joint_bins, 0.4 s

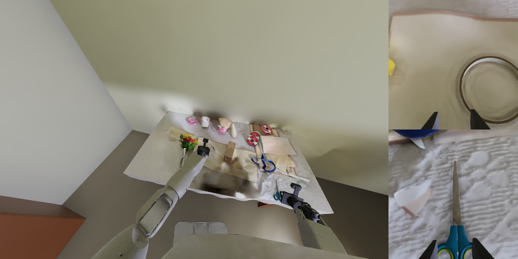R joints 34 -16 -24 99 -25 -34 1, 322 -542 75, 60 -22 -77, -34 -94 1, 29. L joints 22 6 -41 -59 30 27 -15, 677 -31 60, 67 -21 -71, -30 -95 0, 27. Torso joints -135. Base. Camera 158 60 909, 66 0 -75, 1 -100 0

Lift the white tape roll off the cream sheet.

128 128 128 128 128 128 128 85 140 118 126 158 128 115 135 76 128 128 128 128
